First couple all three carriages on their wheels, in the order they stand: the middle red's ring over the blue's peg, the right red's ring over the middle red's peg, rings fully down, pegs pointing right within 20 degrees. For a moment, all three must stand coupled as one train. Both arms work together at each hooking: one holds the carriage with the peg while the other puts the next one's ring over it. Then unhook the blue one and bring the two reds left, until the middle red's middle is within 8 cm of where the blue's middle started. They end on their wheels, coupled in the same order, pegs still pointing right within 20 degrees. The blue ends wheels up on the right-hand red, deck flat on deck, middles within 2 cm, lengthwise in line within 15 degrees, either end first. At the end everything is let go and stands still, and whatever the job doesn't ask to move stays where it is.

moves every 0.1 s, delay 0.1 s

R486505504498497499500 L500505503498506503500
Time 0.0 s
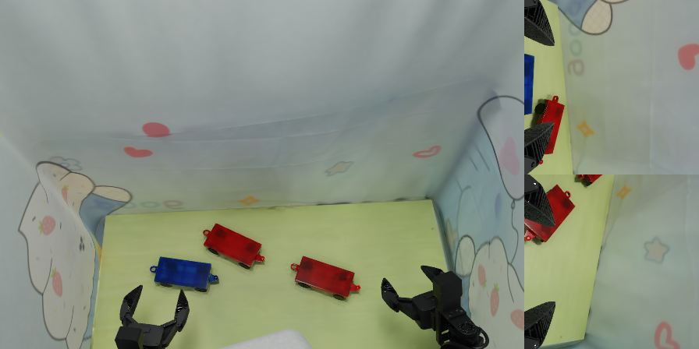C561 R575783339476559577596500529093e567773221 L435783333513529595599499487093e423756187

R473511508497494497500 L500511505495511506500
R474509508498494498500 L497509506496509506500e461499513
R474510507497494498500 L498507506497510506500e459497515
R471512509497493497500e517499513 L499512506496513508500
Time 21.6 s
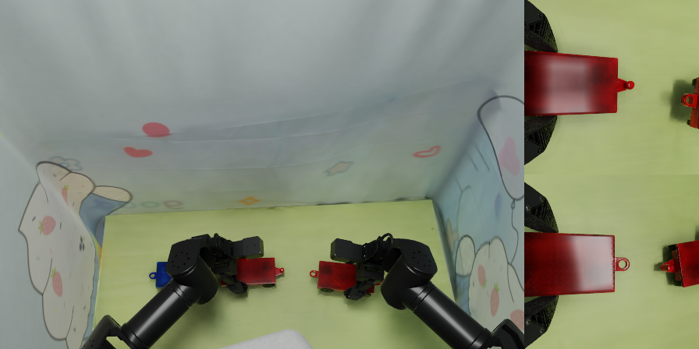C561 R546830347469595502509500600075e604746273 L483836352538593502503501400075e416761280

R487499510501496500490e488506509
R490499507501497500490e490506506
R489500506500497500490
R488500507500497500490
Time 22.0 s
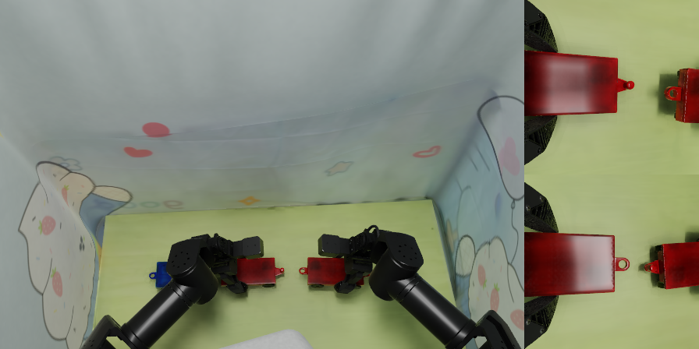C561 R542830350469595501503500600075e600748277 L483836352538593502503501400075e416761280

R490499507500497500490
R492499506
R494499505500498500490
R495500504
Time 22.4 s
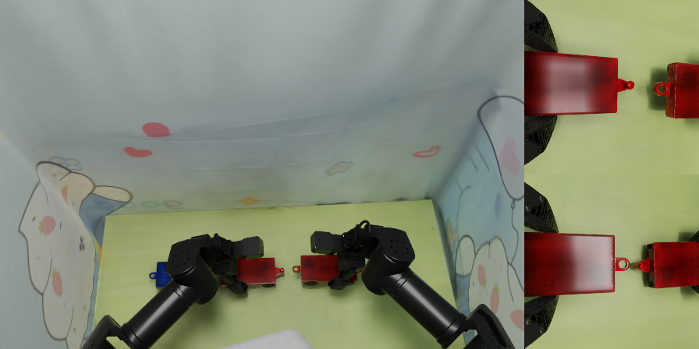C561 R537830352469595500499500600075e596749280 L483836352538593502503501400075e416761280

R496500504500498500490
R495499504
R496499504501499500490
R497499503
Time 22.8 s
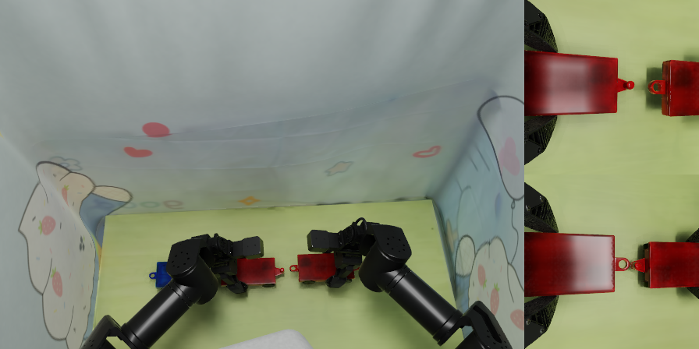C561 R535830353469595499497500600075e595749282 L483836352538593502503501400075e416761280

R499500502
R499499502
hold
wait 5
R492500499
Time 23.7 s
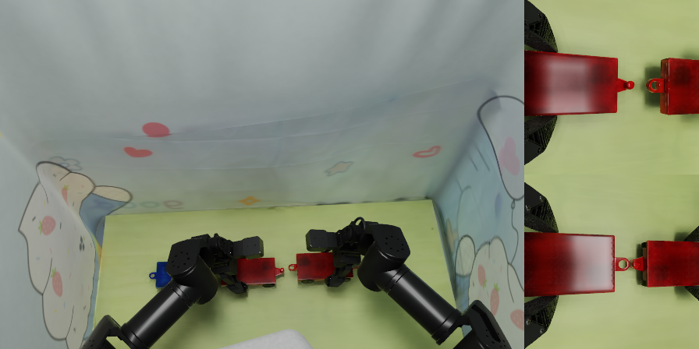C561 R535830354469595499497500600075e594749282 L483836352538593502503501400075e416761280

R484500499
R481500498
R484501498
R492504499
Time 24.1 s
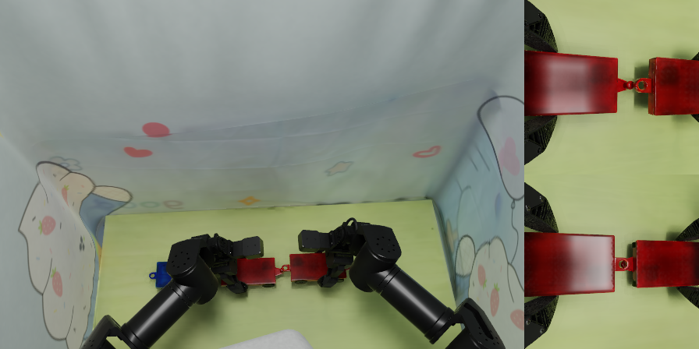C561 R529831354469595500497500600075e592750283 L483836352538593502503501400075e416761280

R496505499
R501506500
R501507499
R500509498
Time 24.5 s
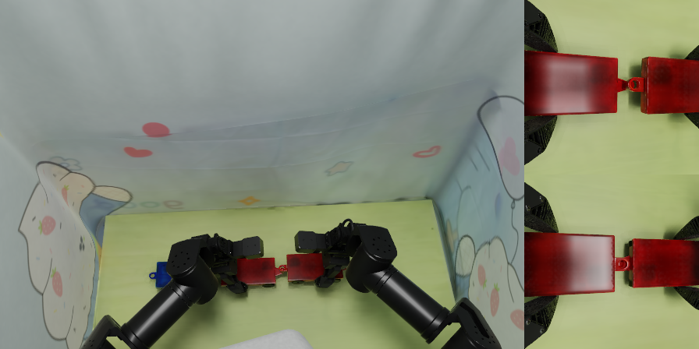C561 R528832354469595500497499600075e591751284 L483836352538593502503501400075e416761280

R500510498
R500507497
R501506498
R500507498
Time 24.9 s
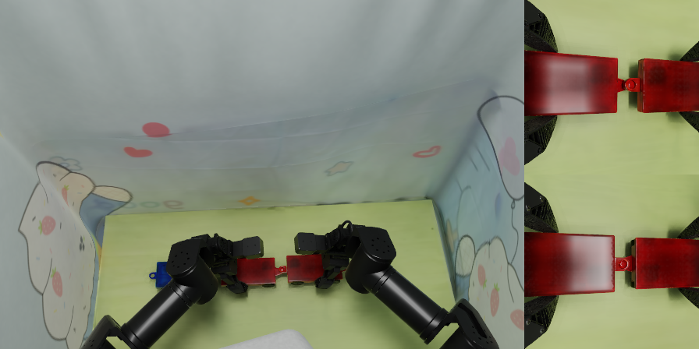C561 R528835354469595500497499600075e590752283 L483836352538593502503501400075e416761280

R500508498
R500507498
R501505498
R501504498
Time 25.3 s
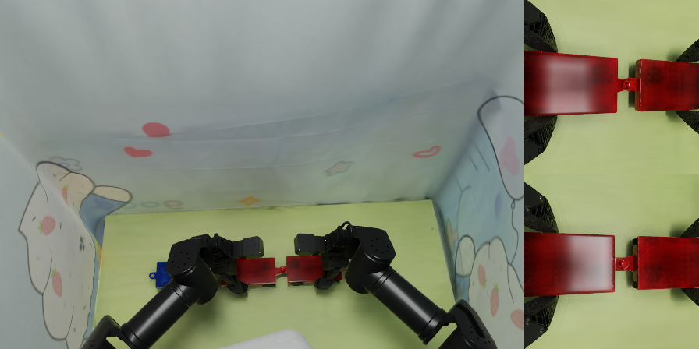C561 R528836354469595500497499600075e589752283 L483836352538593502503501400075e416761280

R500503498
R500502498
R500502498
R501502498
R501501498
R501501498
R501501498
R500501498
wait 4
R500501499499499500518 L500500500500500500518
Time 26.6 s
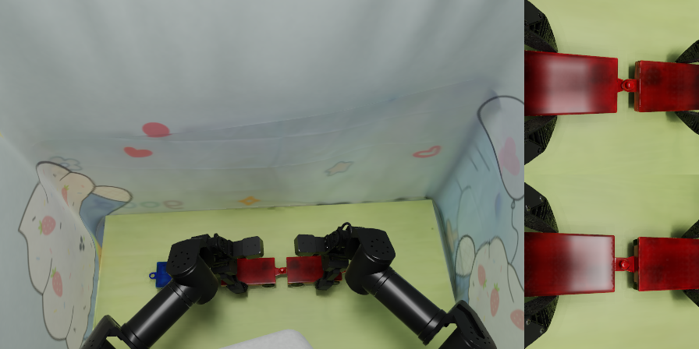C561 R528837354469595500497499600075e589753283 L483836352538593502503501400075e416761280

R500501499499499500518 L500500500500500500518
R500500501500500500515 L501499500499500500515
R499497503501500500507 L503497501500500500507
R499497503 L503497501
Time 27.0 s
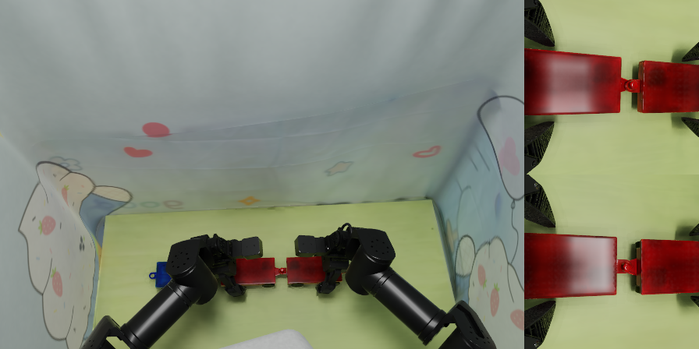C561 R529838353469595499496500600092e589753283 L482837352537593501504500400093e416761280

R499498502 L503498500
R500498502 L502499500
R500499502 L502499500
R493483501 L491483500
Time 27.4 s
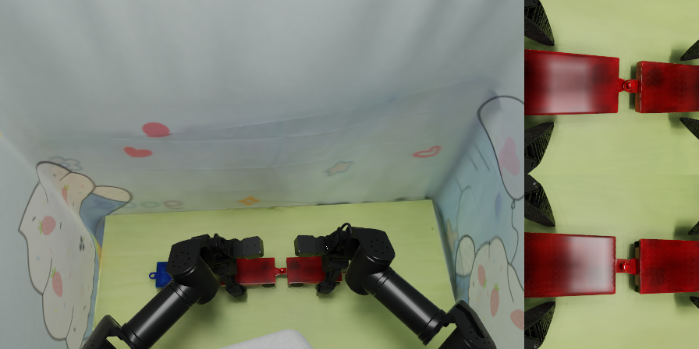C561 R528837353469595499496500600093e589752284 L483837352537593502504500400093e415761280

R487467500 L480467500
R476473501501499502500 L468474504
R472489501 L463489503501500502500
R469498498500500502500 L460499498
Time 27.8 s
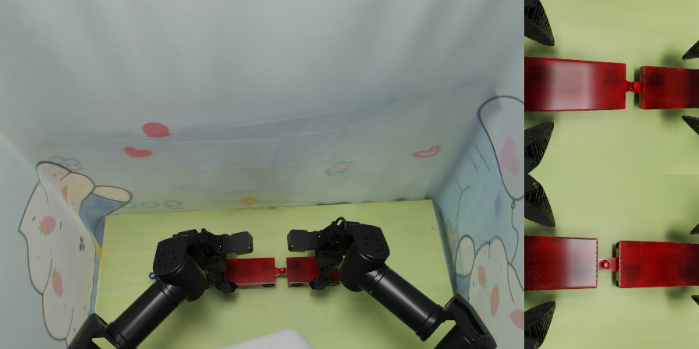C561 R521829353468595499497500600093e588752286 L472828352536593502503501400093e408758279

R479499498 L475499498
R481500499 L474500499499499501500
R476499499500500501500 L470498498
R468498497 L460499499500499502500
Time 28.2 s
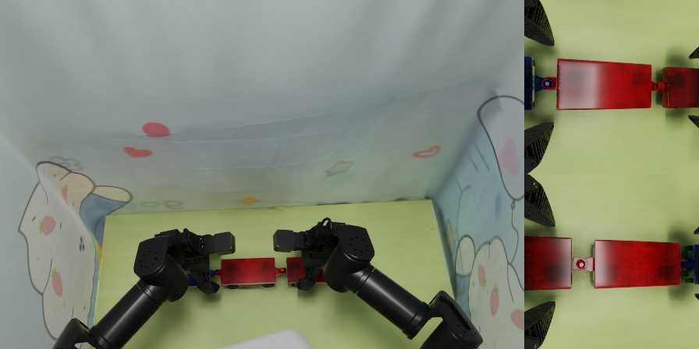C561 R512828353466594499497500600093e583753287 L463828352536593501503500400093e402757277

R482500499 L474499499
R480500499500500501500 L476499498
R476500499 L470498498499500501500
R471499497 L461499499
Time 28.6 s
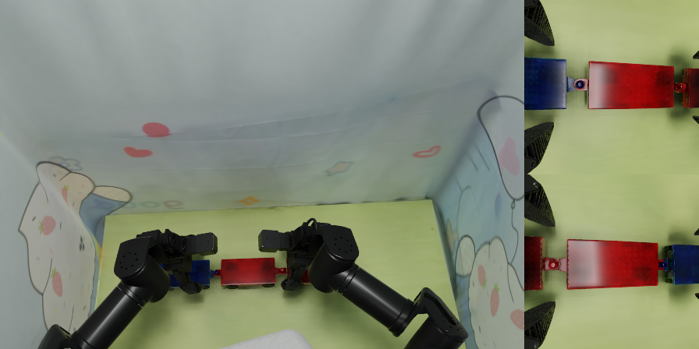C561 R501827352465594499497500600093e576755290 L449827351534594501503500400093e396754274

R481500499500500501500 L474500499
R486501500e487505500 L478501498
R486501499 L480500498500499501500
R484501497 L478500499
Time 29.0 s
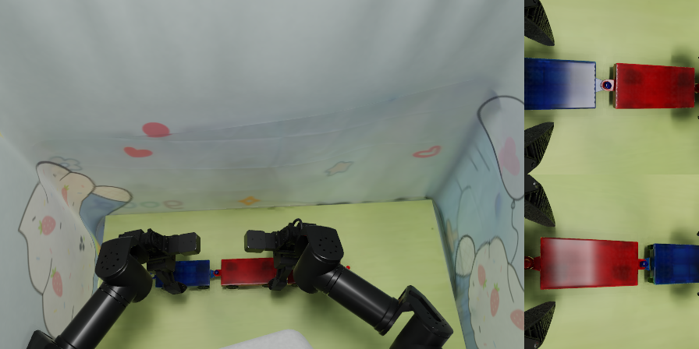C561 R493827353464593500496499600093e570756291 L440827351532595502504500400093e391752271

R489501498499500501500 L484500499
R492501499 L487500500
R494500500 L488500500
R495500500 L490500500
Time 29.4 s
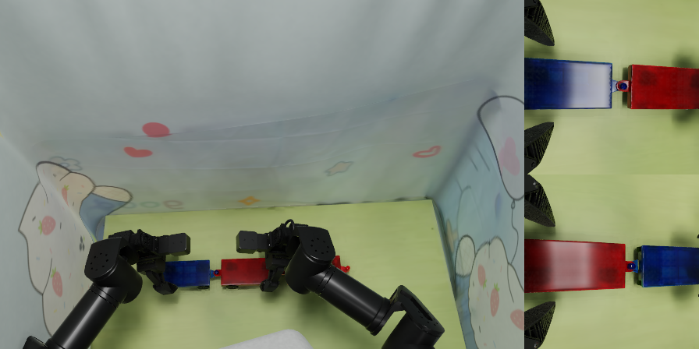C561 R489827352463593499496500600093e567757291 L435826351532595502504501400093e389750270

R496500500 L491501499
R496501499 L492501499499500501500
R496501500 L492501500
R496501500 L493500500
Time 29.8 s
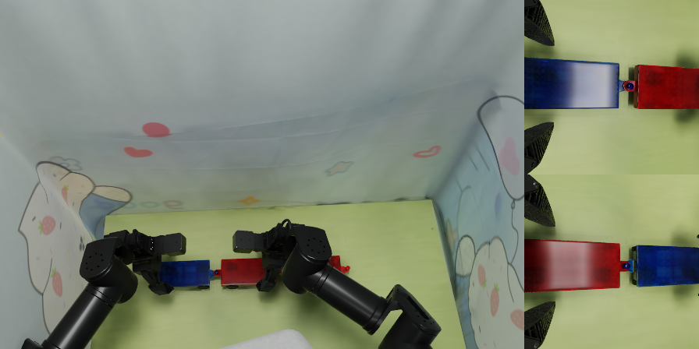C561 R487827352463593499496500600093e565757292 L433826351532595501504500400093e388750270

R497501500 L493500500
L495500500
L497500499
hold
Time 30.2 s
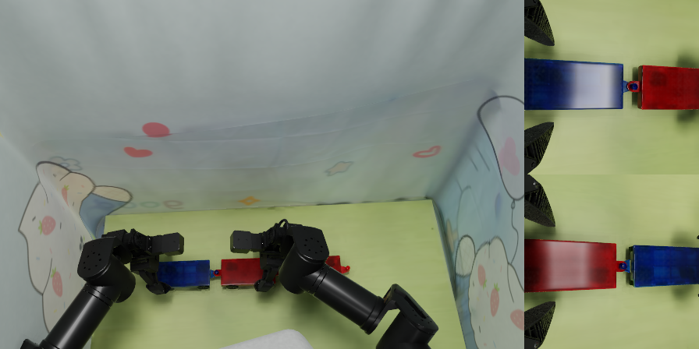C561 R486827352463593499496500600093e564757292 L431826351531595501504500400093e388749270

hold
hold
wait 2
R496510500 L504510500
R492519501500501500500 L507519500
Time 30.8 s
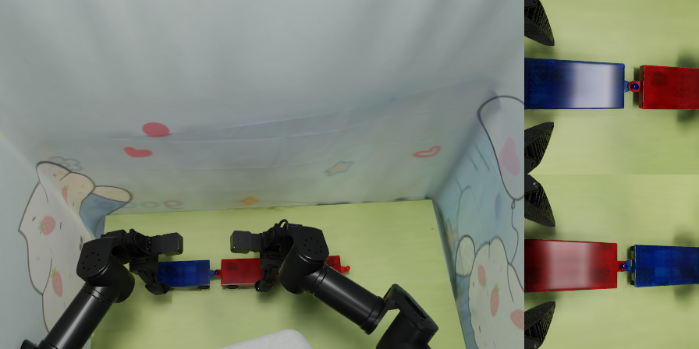C561 R486827352463593499497499600093e564757292 L431827351531595501504500400093e388749270

R493516498 L506517499
R494515496 L505514499
R494514499 L504514501
R494515497 L505515499
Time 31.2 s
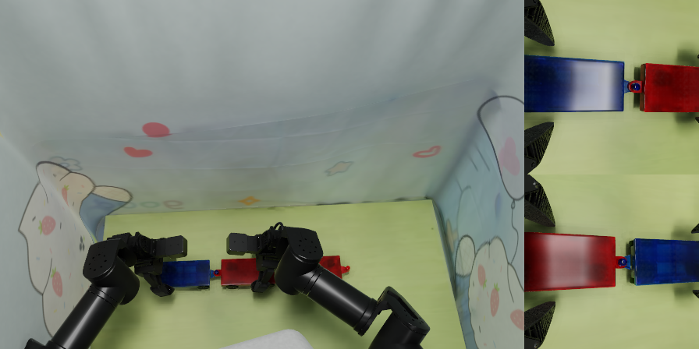C561 R483833353463593500497499600093e560758292 L433833351531595501504500400093e390751270

R496512497 L504513499
R497507497 L503507500
R499503497499501501468e503497503 L501503500500501500468
R499501498499501501468e504497503 L500501500501501500468
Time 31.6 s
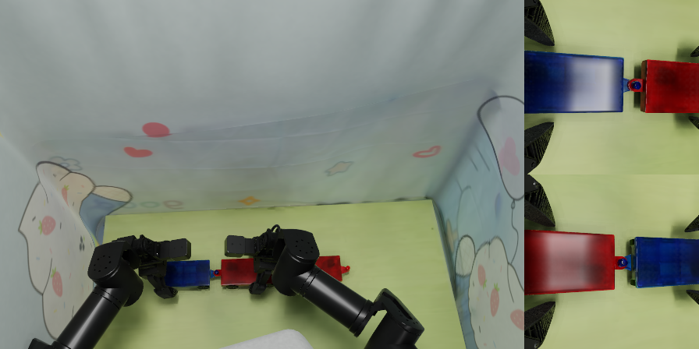C561 R481837352462593499498500600088e558758292 L435836351532595501504500400088e392753270

R502500501500500499473 L500501500501500501473
R500500500500499500486 L500501500500500501487
R500500499500499500485 L500501500500500500487
R501500499500500500485 L500501500500500500487
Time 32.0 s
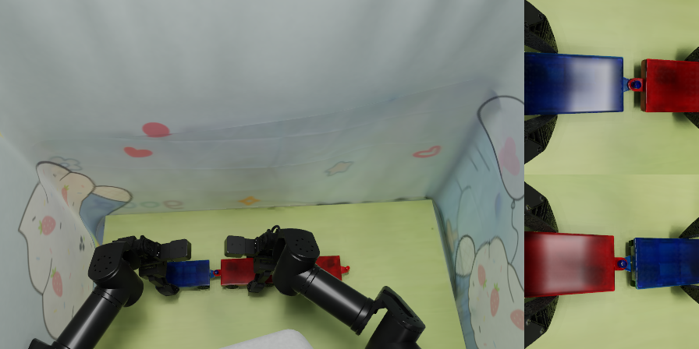C561 R482837353463593499498500600076e559758292 L434836351531595501503500400074e391753270

R500497500500500503490
R498495499500500506490
R499495500500500507490
R499495500500500507490
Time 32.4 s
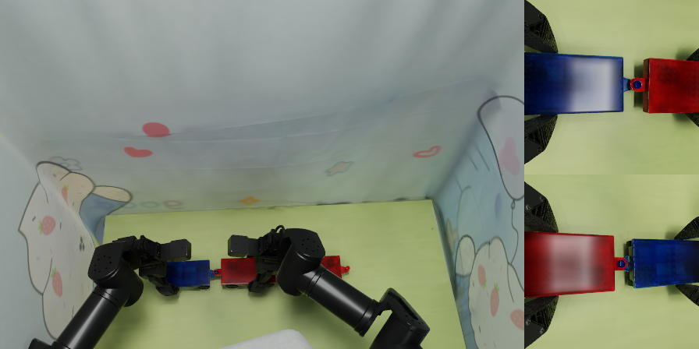C561 R482836353458591499498500600076e561758291 L435836351531595501503500400074e391753270

R500495500499500505490
R499495500499500505490
R498494500500500506490
R501497500500501504490
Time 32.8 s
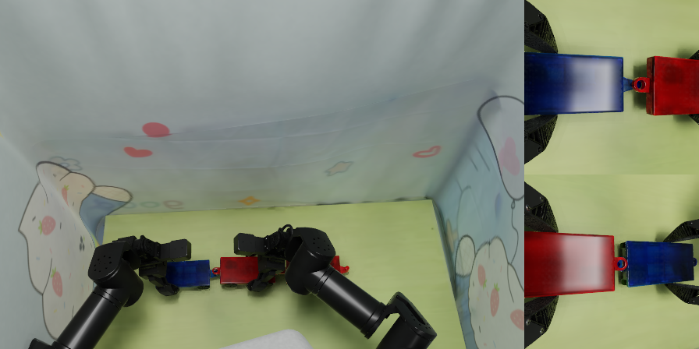C561 R481833353450587499497500600076e564759289 L435836351531595501503500400074e392753270

hold
Re504497502
Re504497503
hold
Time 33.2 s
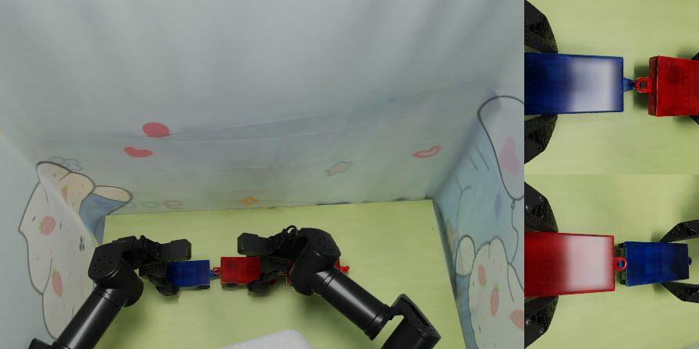C561 R481833352449586499498500600076e566759289 L435836351531595501504500400074e392753270

hold
hold
hold
hold
hold
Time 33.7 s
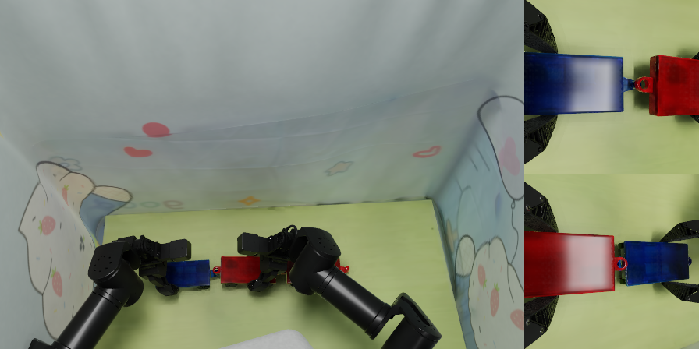C561 R481833352449586499498500600076e566759289 L435836351531595501504500400074e391753270

hold
L493500500
L486499499
L478498499
